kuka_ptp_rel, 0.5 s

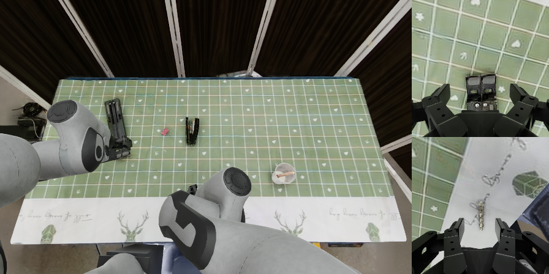R joints 50 -4 0 -165 66 158 7, 216 22 75, -15 34 -93, -90 -43 -1, 45. L joints -2 5 12 -154 -3 158 129, 411 320 77, 1 0 -100, -30 95 0, 85. Camera 177 -26 860, 36 2 -93, 4 -100 0

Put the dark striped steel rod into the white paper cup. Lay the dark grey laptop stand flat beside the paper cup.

R: PTP_REL {A1 0.34, A2 11.34, A3 3.75, A4 5.90, A5 16.81, A6 2.57, A7 -14.65}
R: GRIP(27.6)
L: PTP_REL {A1 2.54, A2 9.63, A3 -3.61, A4 1.78, A5 -5.98, A6 7.94, A7 2.43}
L: GRIP(84.5)
